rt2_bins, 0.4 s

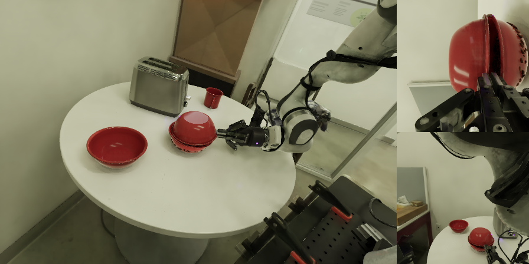R 532 -65 76, 57 82 -7, -6 -5 -100, 6. Camera 174 413 455, 57 -60 -56, -59 -78 23

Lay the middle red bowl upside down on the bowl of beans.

0 128 128 128 128 128 128 254
